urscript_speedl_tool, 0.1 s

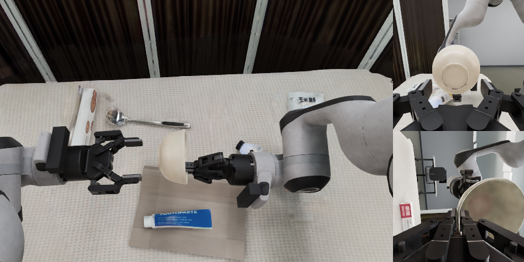R -26 680 308, -98 -19 -5, 19 -98 2, 6. L -126 623 301, 100 -1 6, 6 0 -100, 74. Camera 878, 0 86 51, 100 0 0

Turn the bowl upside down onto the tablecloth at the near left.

speedl(in_tool([0.003, -0.001, 0.004, 0.00, 0.00, 0.00]), a=5) # right
rq_move(254) # right
speedl(in_tool([0.001, 0.000, 0.053, 0.00, 0.00, 0.00]), a=5) # left
rq_move(33) # left
